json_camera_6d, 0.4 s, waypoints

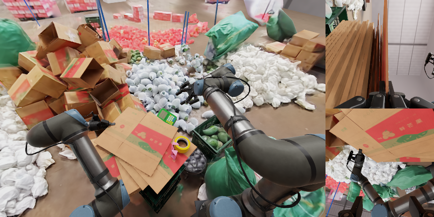R 97 -56 818, -82 49 30, 32 82 -47, 66. L -390 127 1099, 99 -8 8, 0 -69 -73, 5. Camera 1645, 1 -68 -73
{"right": {"position": [0.097, -0.056, 0.818], "rotation": [0.479, 0.290, 0.828, 0.323, 0.819, -0.474], "gripper": 0.066}, "left": {"position": [-0.390, 0.127, 1.099], "rotation": [-0.108, -0.722, 0.683, 0.004, -0.687, -0.726], "gripper": 0.005}}

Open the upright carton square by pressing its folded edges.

{"right": {"position": [0.097, -0.056, 0.818], "rotation": [0.479, 0.291, 0.828, 0.322, 0.819, -0.475], "gripper": 0.066}, "left": {"position": [-0.389, 0.110, 1.081], "rotation": [-0.108, -0.725, 0.681, 0.004, -0.685, -0.729], "gripper": 0.000}}
